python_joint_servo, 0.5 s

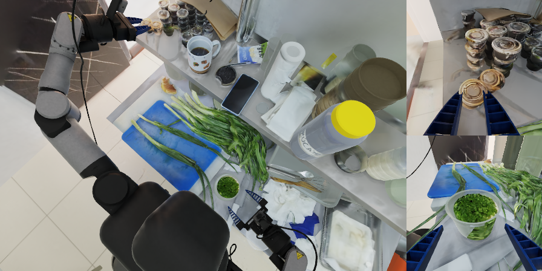R joints 14 -46 -3 -113 63 -70 1, 240 -133 81, 16 94 -29, 99 -17 0, 102. L joints 92 115 94 -48 -20 -55 -28, 510 582 386, 88 -21 -43, -23 -97 0, 30. Camera 139 -13 1014, 24 19 -95, 63 -78 0
right.servo_j([0.239, -0.811, -0.045, -1.964, 1.104, -1.220, 0.010])
right.gripper.move(0.102)
left.servo_j([1.597, 2.012, 1.648, -0.838, -0.352, -0.960, -0.484])
left.gripper.move(0.030)

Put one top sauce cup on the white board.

left.servo_j([1.547, 1.961, 1.673, -0.853, -0.422, -1.012, -0.534])
left.gripper.move(0.024)
